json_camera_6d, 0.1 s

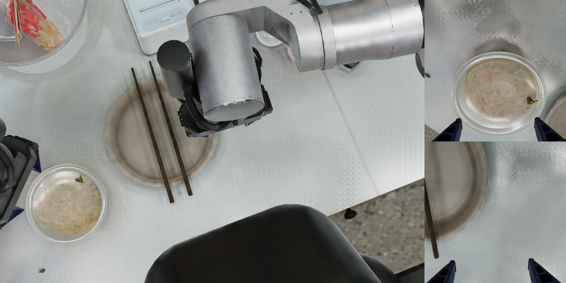R 22 -23 939, 0 18 98, 96 -29 5, 59. L -272 69 903, 1 18 98, 37 -91 16, 60. Camera 1063, 0 -18 -98
{"right": {"position": [0.022, -0.023, 0.939], "rotation": [-0.291, -0.941, 0.171, 0.957, -0.287, 0.050], "gripper": 0.059}, "left": {"position": [-0.272, 0.069, 0.903], "rotation": [-0.928, -0.366, 0.070, 0.372, -0.914, 0.161], "gripper": 0.060}}

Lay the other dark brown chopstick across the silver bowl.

{"right": {"position": [0.026, -0.022, 0.937], "rotation": [-0.291, -0.941, 0.171, 0.957, -0.287, 0.051], "gripper": 0.060}, "left": {"position": [-0.272, 0.069, 0.903], "rotation": [-0.928, -0.365, 0.069, 0.371, -0.914, 0.161], "gripper": 0.060}}
